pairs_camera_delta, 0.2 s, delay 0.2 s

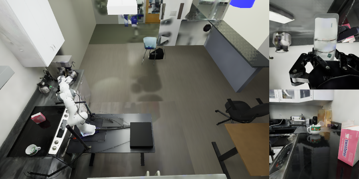R -1250 21 2145, -77 60 22, 27 62 -74, 66. Camera 1877, 0 -66 -75

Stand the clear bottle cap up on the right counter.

position x=-30 y=+42 z=+128 rotation rx=+1.2 ry=-18.2 rz=+17.7 grip=-41
